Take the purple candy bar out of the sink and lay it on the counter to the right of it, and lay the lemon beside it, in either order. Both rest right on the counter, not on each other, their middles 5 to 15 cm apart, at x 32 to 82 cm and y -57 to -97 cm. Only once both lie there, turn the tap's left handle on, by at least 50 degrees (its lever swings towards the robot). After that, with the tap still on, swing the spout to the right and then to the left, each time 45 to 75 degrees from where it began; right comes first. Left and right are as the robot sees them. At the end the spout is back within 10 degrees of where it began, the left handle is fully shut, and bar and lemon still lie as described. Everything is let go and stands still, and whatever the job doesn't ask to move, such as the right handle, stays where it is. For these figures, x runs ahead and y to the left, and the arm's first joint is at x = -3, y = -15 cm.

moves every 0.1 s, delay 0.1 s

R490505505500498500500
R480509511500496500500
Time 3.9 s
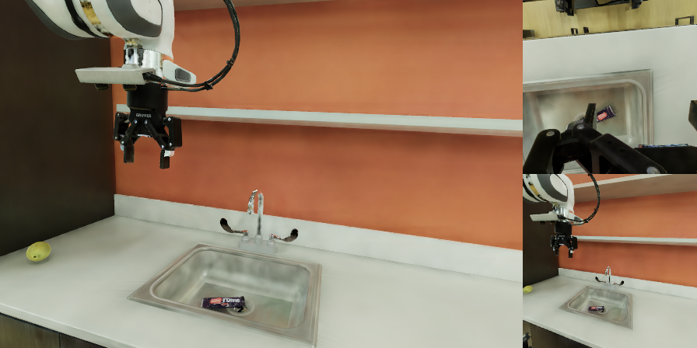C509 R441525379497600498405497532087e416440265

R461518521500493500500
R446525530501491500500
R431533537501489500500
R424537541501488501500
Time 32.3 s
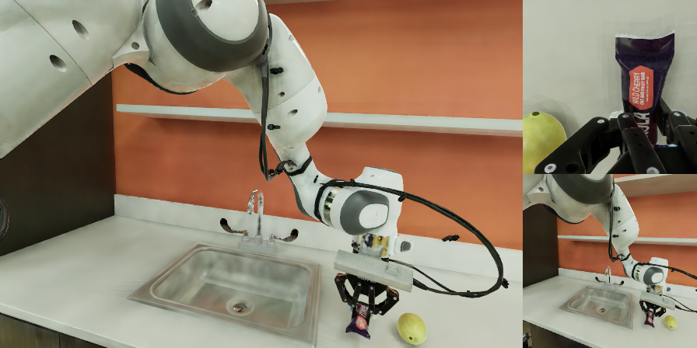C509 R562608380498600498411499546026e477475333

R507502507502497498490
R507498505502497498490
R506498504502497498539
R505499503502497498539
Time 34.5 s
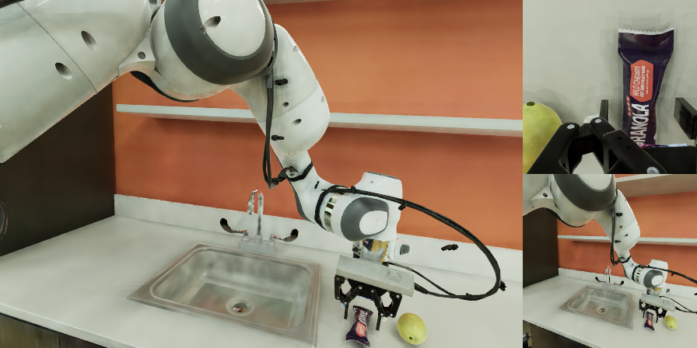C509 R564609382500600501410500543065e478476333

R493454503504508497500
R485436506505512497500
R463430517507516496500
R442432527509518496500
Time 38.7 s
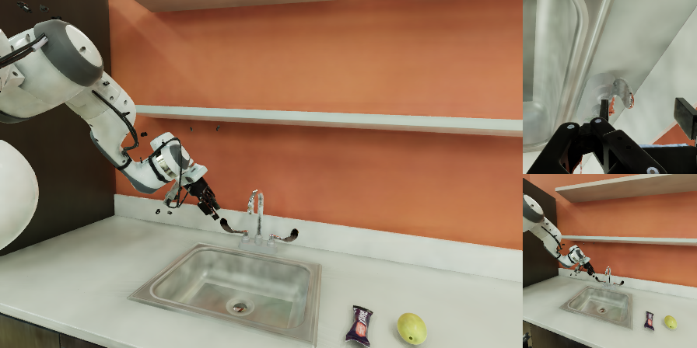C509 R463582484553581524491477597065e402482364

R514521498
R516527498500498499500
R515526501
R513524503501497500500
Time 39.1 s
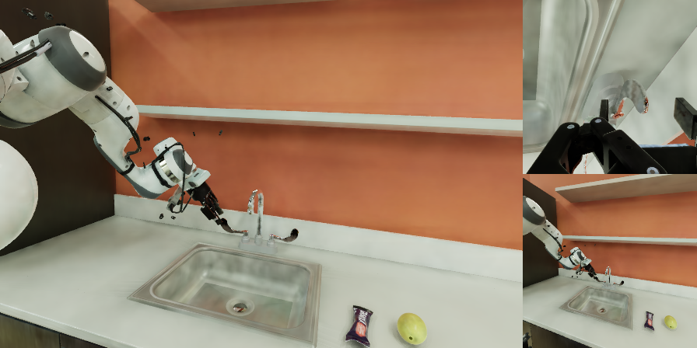C509 R468588482555581523490479597065e403485365

R507516499499492499460
R502508495496488498460
R500503487493480496461
R500501477490475494471
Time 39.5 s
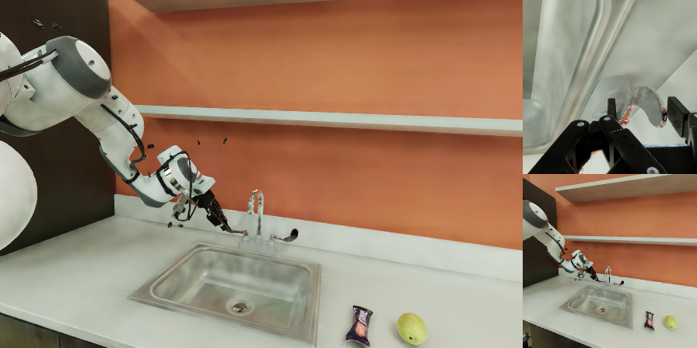C509 R471592481555580524481483597044e404486366

R504499467487469492480
R507496459484466490489
R512495454483464489500
R514495453482464489500
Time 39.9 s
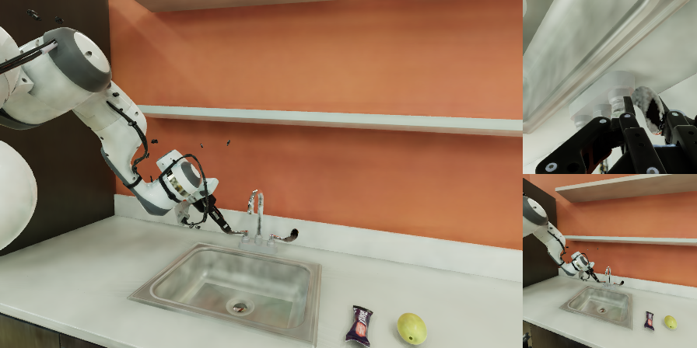C509 R475593476555577531451500587024e405483364

R515495457483466490500
R515496461484468491500
R512497469487473493500
R509497474489477494500
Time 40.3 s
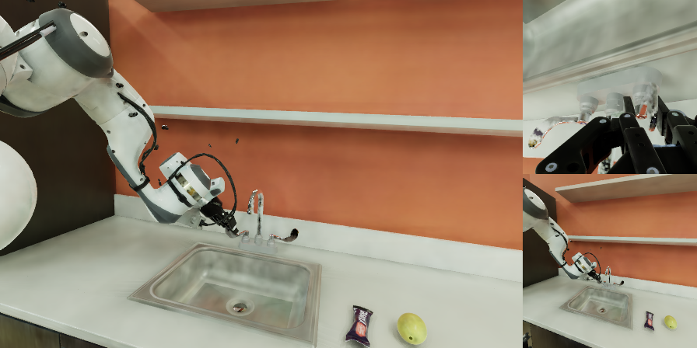C509 R482592467555576536428520567024e408478363

R502498481492484497500
R496498485495490499500
R492498488497494501500
R491498489498496502500
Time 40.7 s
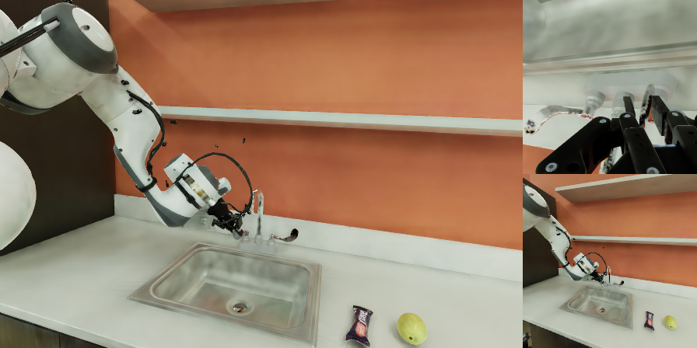C509 R485592465554576537423527557024e410477362

R487493480499497502517
R483488471499497502517
R477479460501496504520
R472472452502495506511
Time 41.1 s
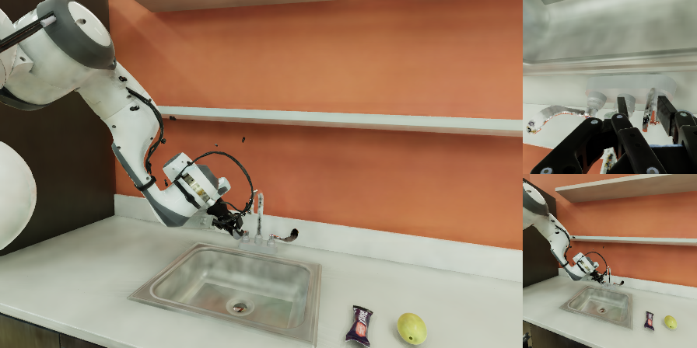C509 R484590461553576538421528555043e409473359

R476456444504493510511
R481443439505491513507
R499432450505490515511
R502444464504492513506
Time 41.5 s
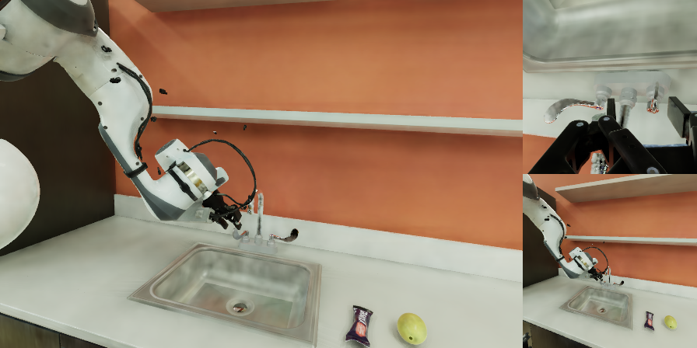C509 R482578449545577544416521550055e411461349

R506451478504492513505
R507451488504492510500
R507462500503492508507
R509464507503493506507
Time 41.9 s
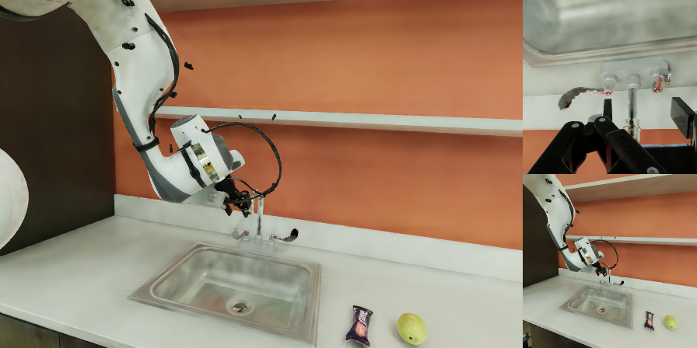C509 R487565445533580550411509545062e428449336

R511469514503494505505
R510476517502496505500
R509483521502496504500
R508488524501497504500
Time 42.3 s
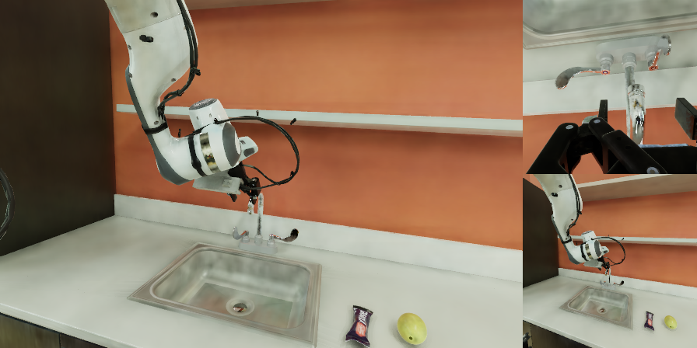C509 R491556449527580554409504540067e439446328

R505495519501498503500
R502501514500499503500
R500505509
R499506506
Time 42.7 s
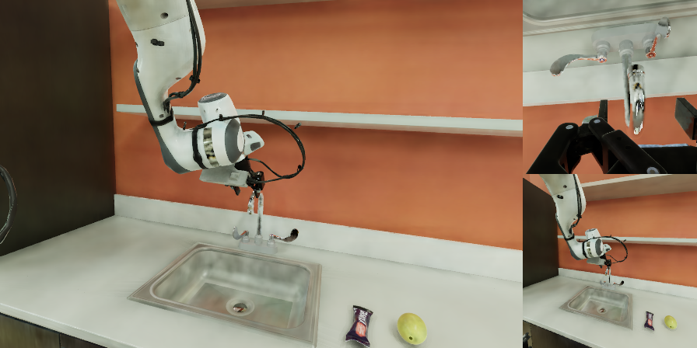C509 R492553452525580555408502538067e443447327

R499504505
R500503505
R500503504
R500502503
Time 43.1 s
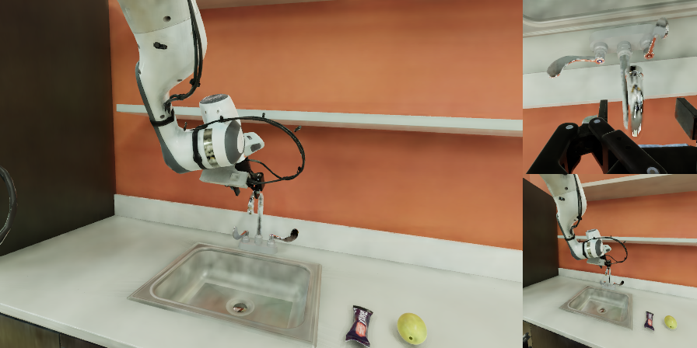C509 R492554453524580555408501538067e444447328

R501501501
R500500500
hold
hold
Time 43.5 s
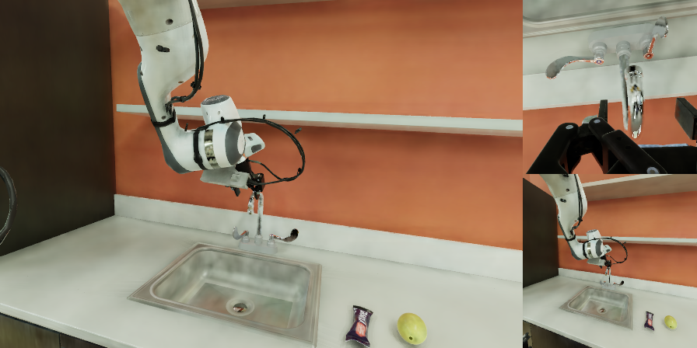C509 R492555454524580555408501539067e445448329

hold
R503503507
R506507514
R509511522
R511515528
R510516529
R510515527
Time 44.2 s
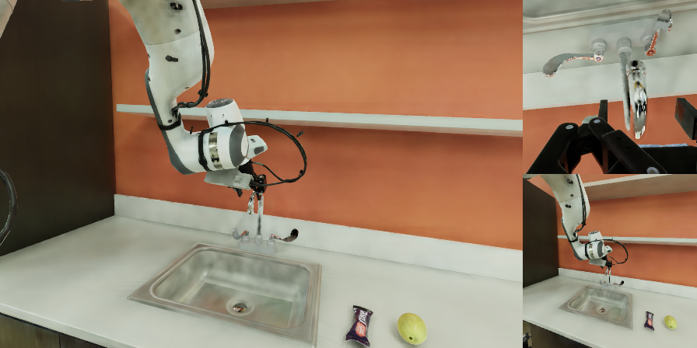C509 R494557459523580555408500539067e447451332

R511510519501499499464
R511506510501498498464
R517503502500493496467
R523501497499489494477
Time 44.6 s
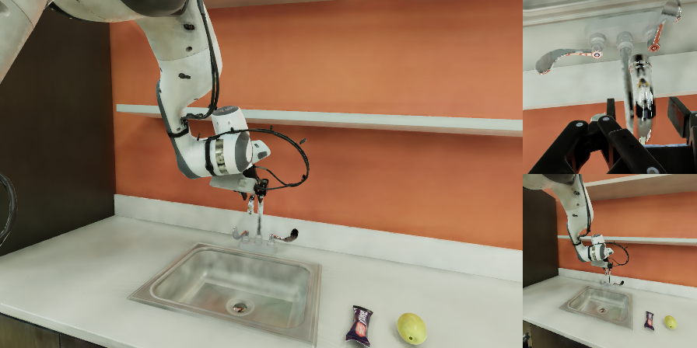C509 R497560463523580555407501537045e451455335

R532500498499481490486
R539501499499476487495
R545502505499471483500
R548504512500468480500
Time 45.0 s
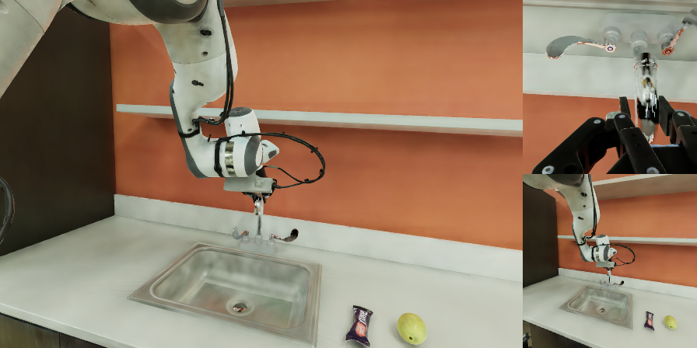C509 R505560462519579558402512516031e459458332

R543505520501468478500
R538506525502468478500
R527507526501473480500
R518507524501477483500
